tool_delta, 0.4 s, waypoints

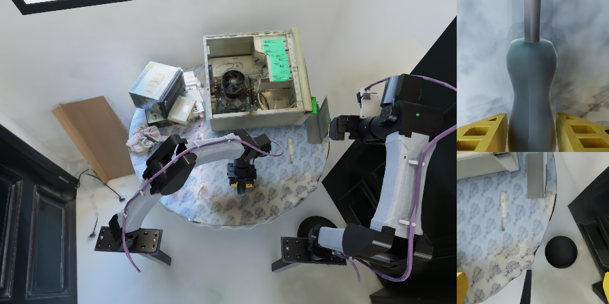R 366 565 392, 4 87 49, 100 -1 -7, 93. L 71 859 352, 6 98 -18, 100 -6 -3, 32. Camera 886, 2 87 50, 100 -3 0

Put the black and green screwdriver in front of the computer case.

R500500500 L503500504501502499468
